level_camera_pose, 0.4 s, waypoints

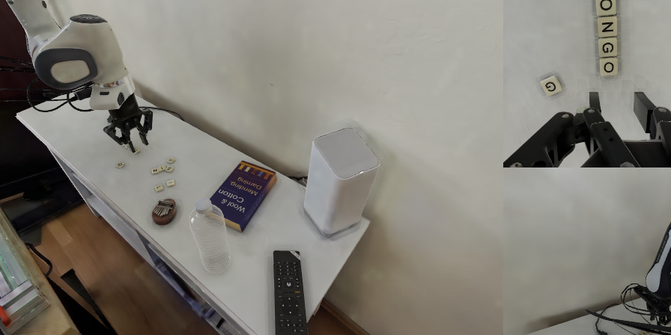R -350 520 644, 0 100 0, 69 0 73, 35. Camera 563, -2 70 72, 100 3 0
R412630411500600500569500573035

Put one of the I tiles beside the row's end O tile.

R438632387500600499590500543034
